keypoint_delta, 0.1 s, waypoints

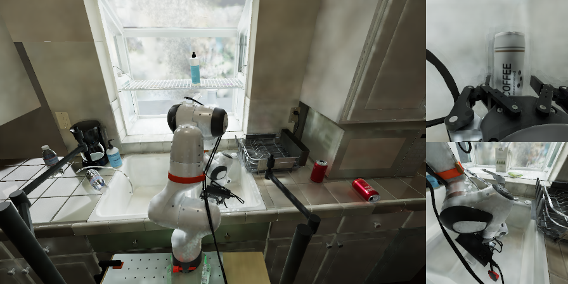R -25 900 845, -29 95 -15, -96 -28 9, 82. Camera 735, 0 48 88, 100 0 0

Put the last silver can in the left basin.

R501510504506502502497500498
